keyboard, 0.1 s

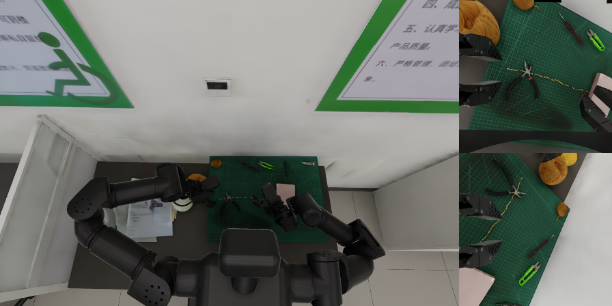R 148 1110 251, -29 82 49, 86 0 51, 40. L -77 1121 241, 32 95 8, 27 -1 -96, 39. Camera 1221, 0 92 39, 100 -1 0

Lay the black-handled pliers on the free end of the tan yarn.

L> d1 f2 z2
